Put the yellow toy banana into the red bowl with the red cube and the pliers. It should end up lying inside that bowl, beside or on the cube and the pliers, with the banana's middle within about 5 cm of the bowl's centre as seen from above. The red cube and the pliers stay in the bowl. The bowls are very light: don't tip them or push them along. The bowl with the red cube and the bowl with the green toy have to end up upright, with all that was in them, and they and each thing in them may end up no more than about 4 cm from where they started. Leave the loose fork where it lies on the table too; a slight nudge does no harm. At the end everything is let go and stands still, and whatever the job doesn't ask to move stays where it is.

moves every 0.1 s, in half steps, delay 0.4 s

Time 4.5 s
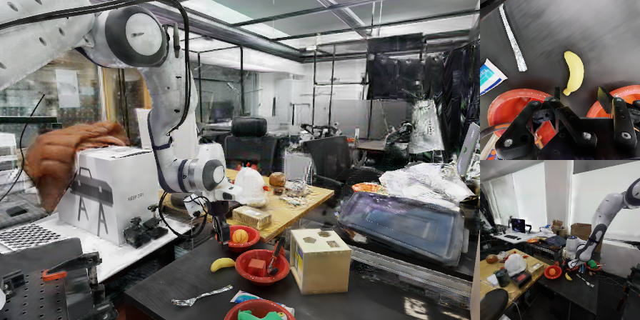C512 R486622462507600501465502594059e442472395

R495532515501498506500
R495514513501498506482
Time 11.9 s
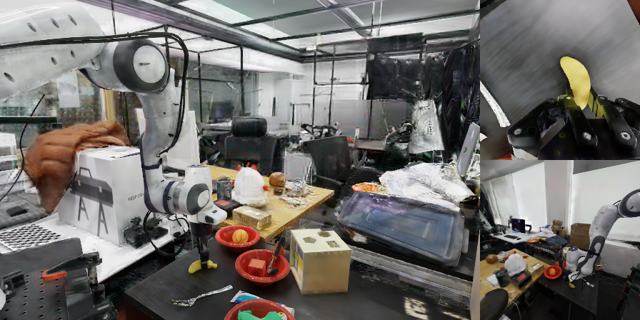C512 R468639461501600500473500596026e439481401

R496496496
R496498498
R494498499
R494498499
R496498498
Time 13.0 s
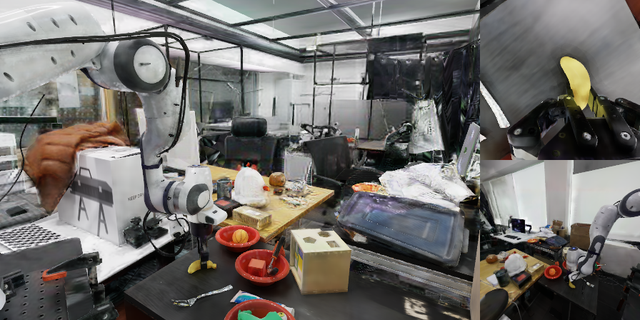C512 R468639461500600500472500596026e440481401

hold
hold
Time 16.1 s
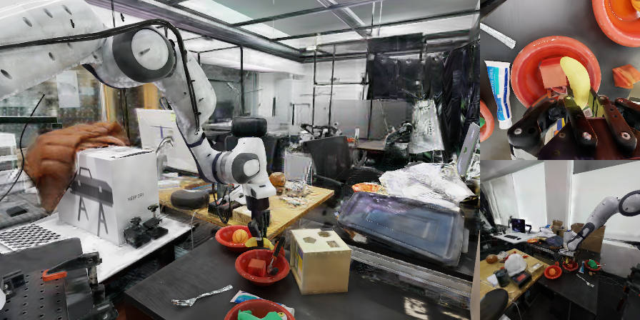C512 R518616458510599496544499590026e444480396

R502494498
R500496496
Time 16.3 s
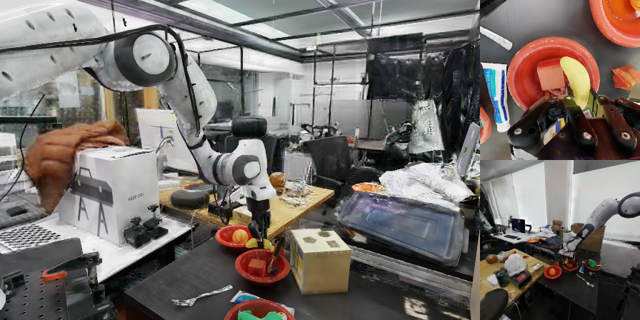C512 R519618458510599496544499590026e445481396

R498498496
R498498496
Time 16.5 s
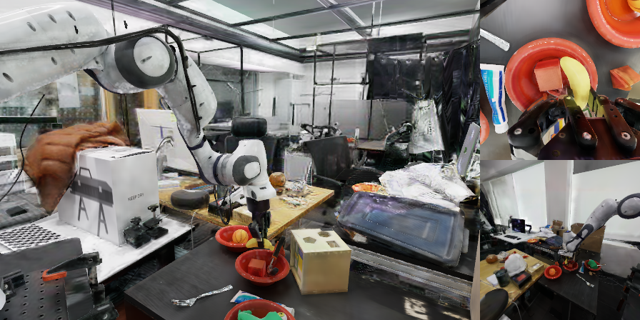C512 R519618460510599497545499590026e445482397

R498498496
R498498496
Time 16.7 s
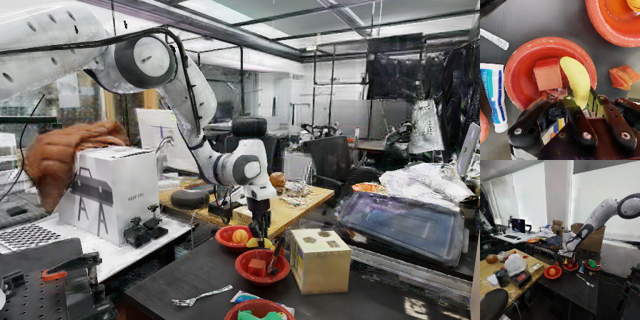C512 R519618460510599497545498590026e444482397

R496498496
R496498498
R496506496
R495516494500504502490
R495532494500508502490
R495548494500510500490
R498552498500508500490
R504552504502506498490
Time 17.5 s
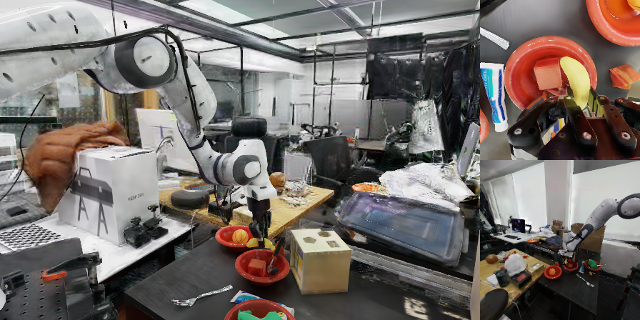C512 R519618459510599496545499589026e444482397

R509540509
R513530513
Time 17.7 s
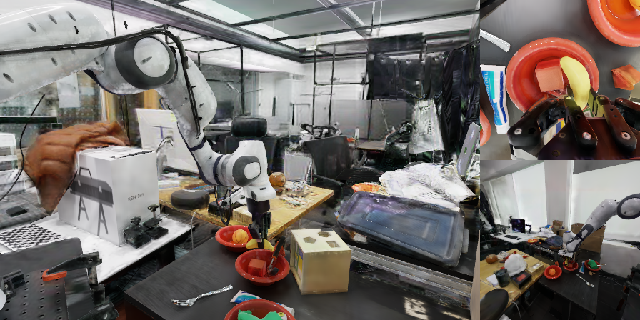C512 R519619459509600496546499589025e445483397

R515520515
R516514517504500496490
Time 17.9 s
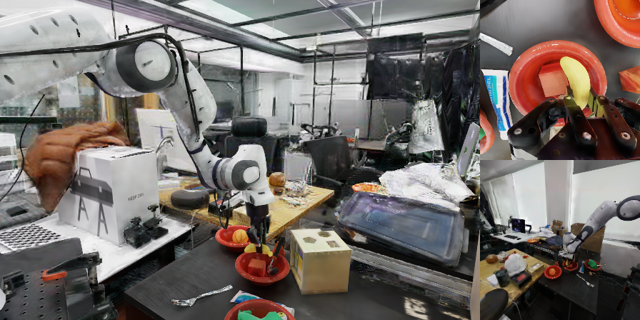C512 R518622457508600495548501588025e445484397

R515510515
R513510515
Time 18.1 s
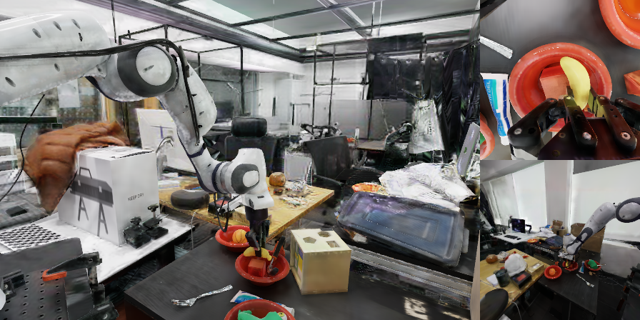C512 R517625457508600494549501587025e445486398

R511510513
R511510511
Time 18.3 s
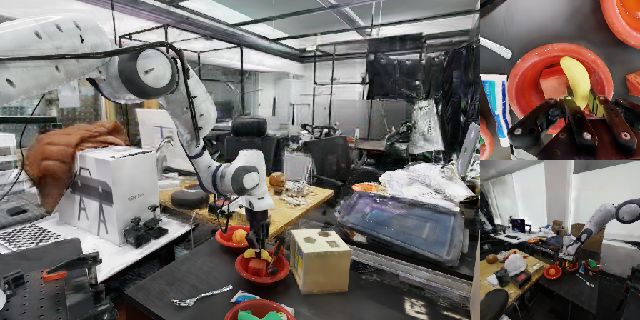C512 R517626457508600494549501587025e445487398

R509508509
R509506507
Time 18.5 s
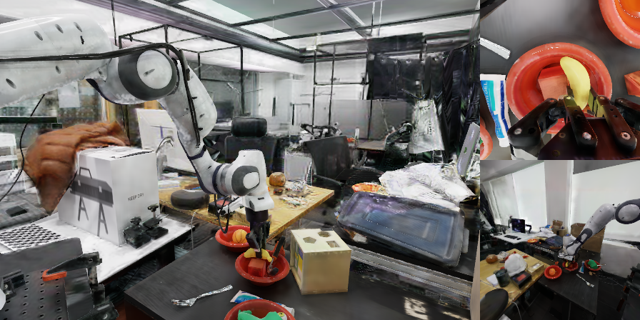C512 R517626457508600494549501587025e445488398

R507504505
R502502504
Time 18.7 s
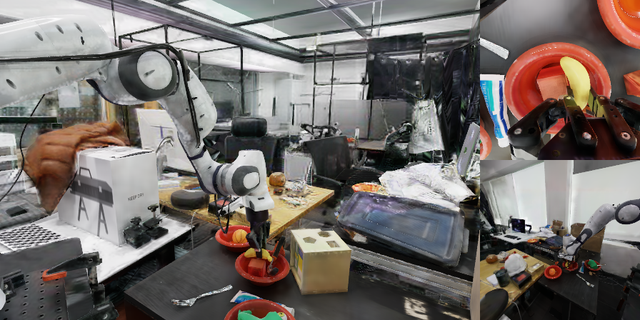C512 R517626457508600494549501587025e445488398

hold
hold
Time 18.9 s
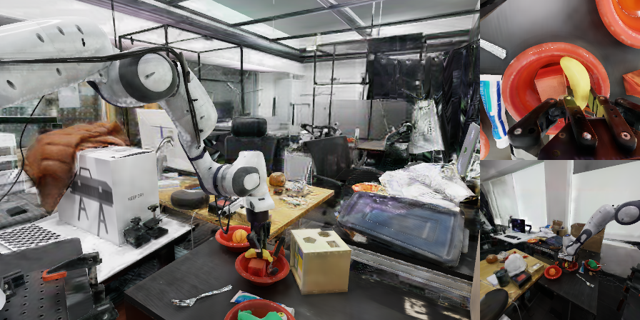C512 R518627458509599495549500587025e445489398

R498498500502500500514
R498498498500500500511
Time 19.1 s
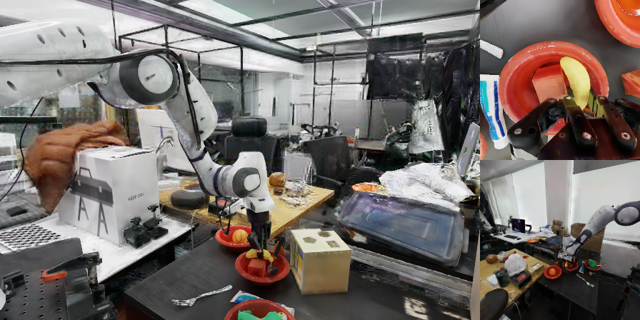C512 R519627459509599495549500587025e445490398

R498500498500500500511
R496500496
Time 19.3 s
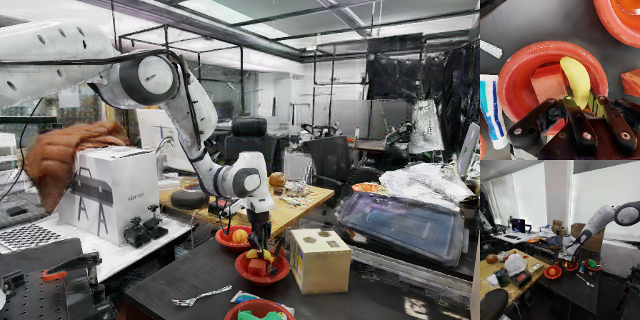C512 R519628459510599495549499587025e445490398

R498500496
R498500496
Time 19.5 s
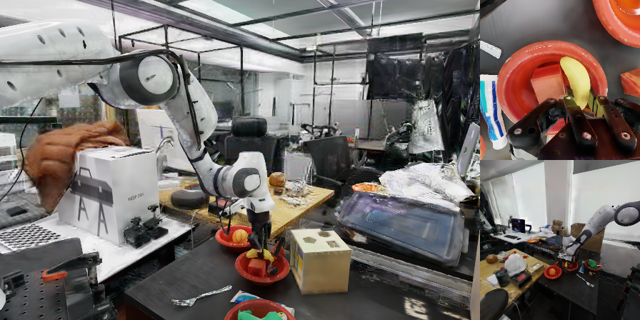C512 R519627459510599496549499587029e445490398

R498498496
R498498496
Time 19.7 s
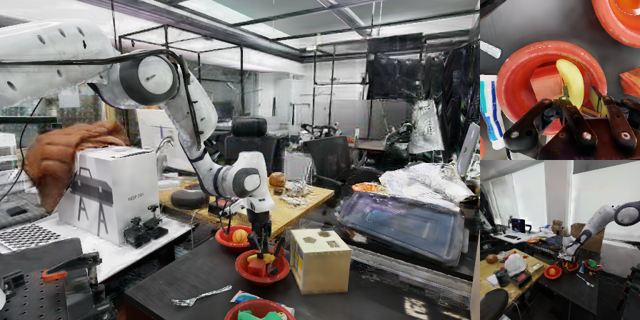C512 R519627459510599496549499587037e445490398

R498498496
R498498496
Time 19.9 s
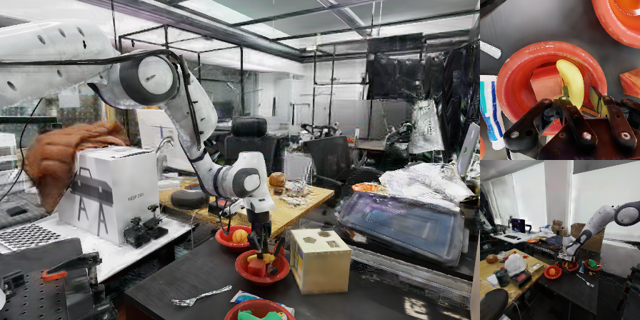C512 R519628459510599496549499587037e445490398

R498498496
R498486498
R498474498
R494438501500500502504
R492406501
R488368499500500502533
R483344494498500502530
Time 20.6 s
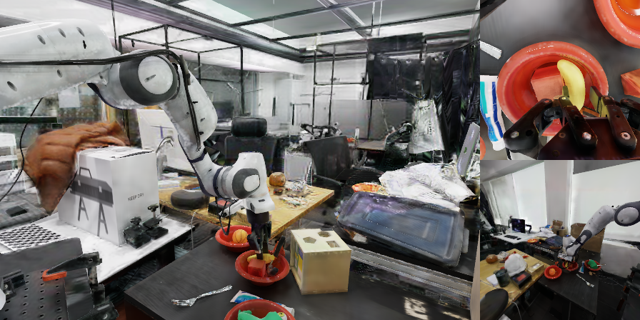C512 R519628459510599496549499587037e445490398

R477342488496500504540
R474350482495500507535
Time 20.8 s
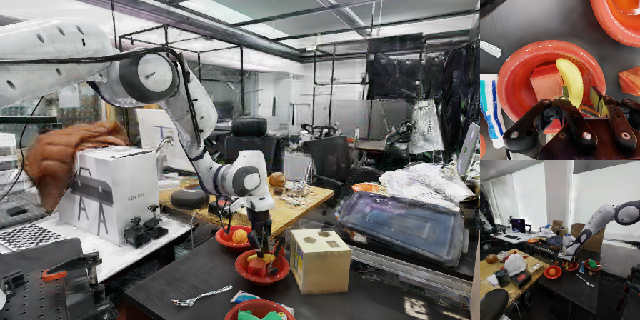C512 R519626459510599496549498587037e445489398

R474384478495498507526
R476418478495498507517
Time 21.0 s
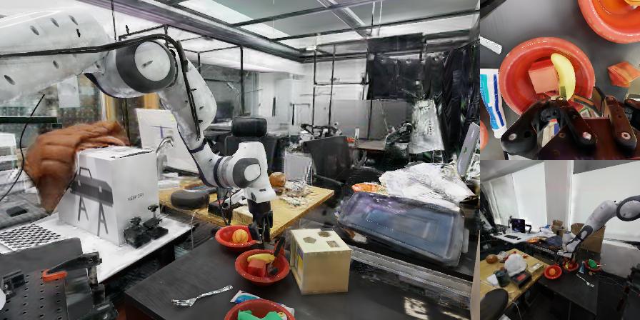C512 R521617461512599498549496587048e444482397

R478454480495498507509
R480478482494498505500
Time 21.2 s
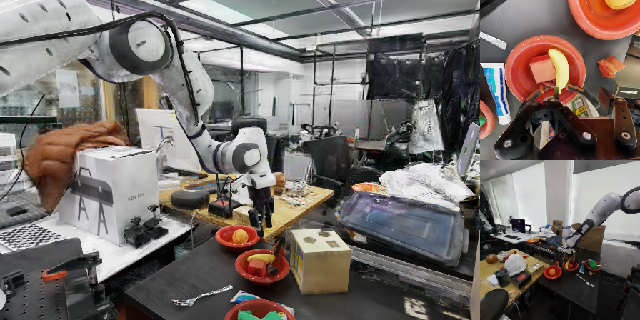C512 R521606462512599499550495587066e442474396

R483490488494496505500
R485494489494496505500
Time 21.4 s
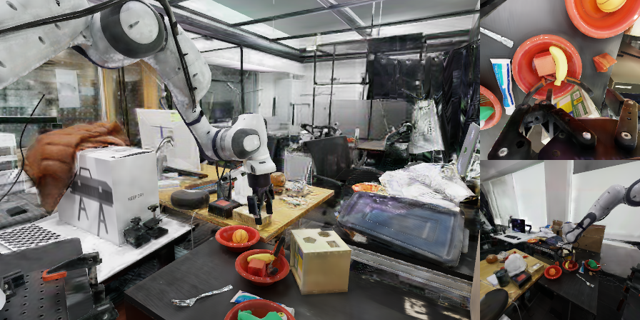C512 R520597462512599498550496586083e441468394

R489492491496496504500
R493490493
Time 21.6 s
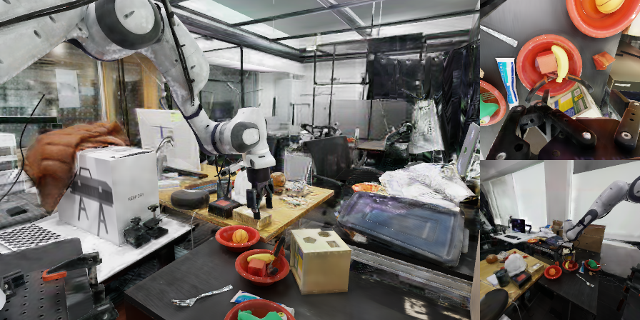C512 R520593461511599498550496586087e440465393

R493488495
R496490496
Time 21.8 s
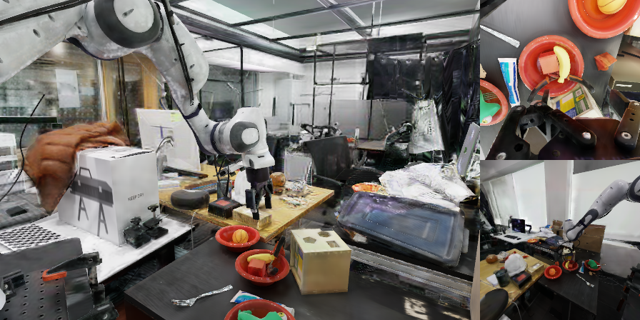C512 R519593460511599498550497586087e439464393

R496494496
R498498498
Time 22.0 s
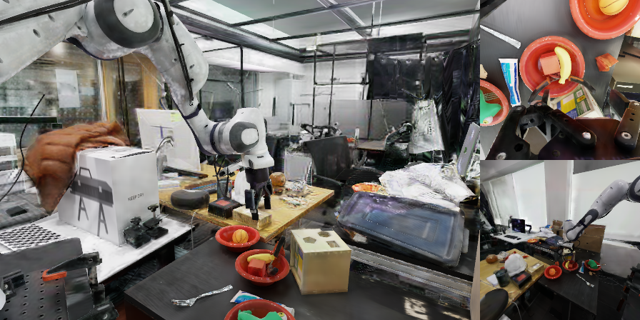C512 R518594460510599497550497586087e439464393

hold
hold
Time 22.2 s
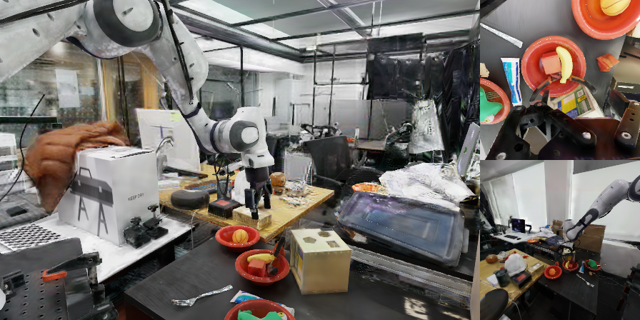C512 R518593459510599496550498587087e439464393

hold
hold
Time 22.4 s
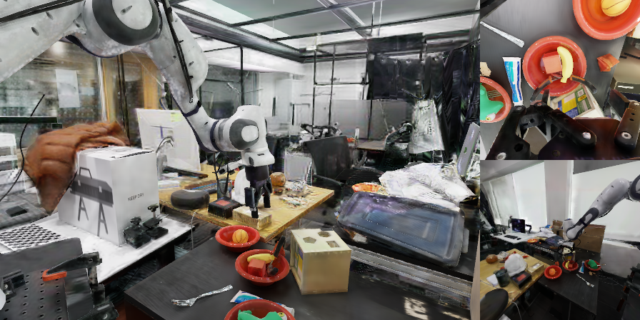C512 R518592459509599496549499587087e439463393

hold
hold
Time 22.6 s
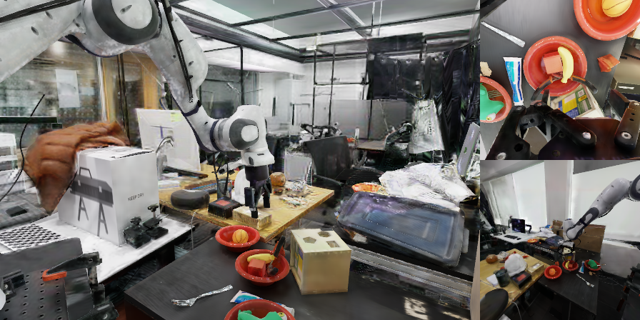C512 R517592459509599496549499587087e439463393

hold
hold
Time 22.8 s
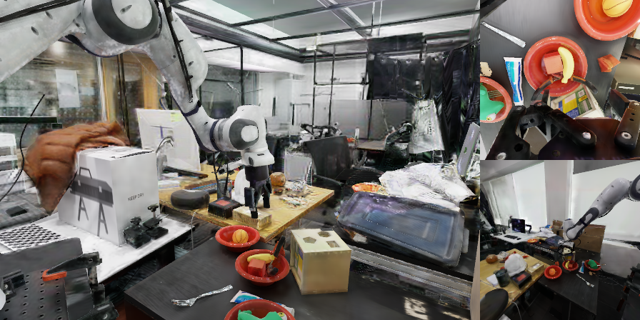C512 R517592459509599496549499587087e439463393

hold
hold
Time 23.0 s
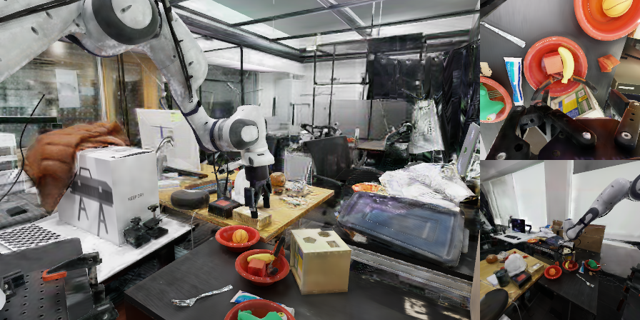C512 R517592459509599496549499587087e439463393

hold
hold
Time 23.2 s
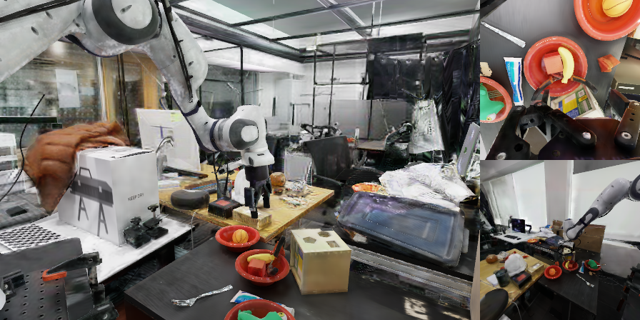C512 R517592459509599496549499587087e439463393

hold
hold
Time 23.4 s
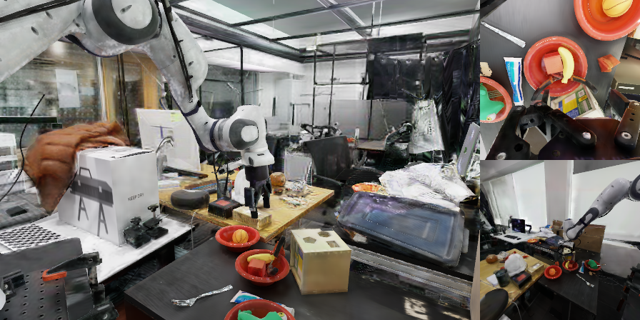C512 R517592459509599496549499587087e439463393

R500502504
R500502504
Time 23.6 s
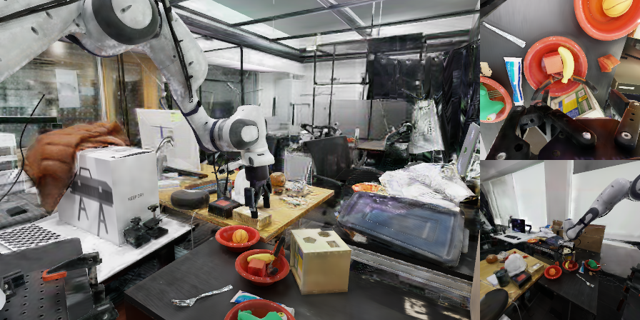C512 R517592459509599496549499587087e439463393

R500502504
hold
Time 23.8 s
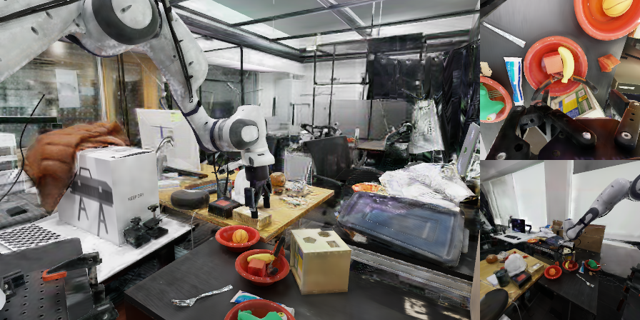C512 R517592459509599496549499587087e439463393

done
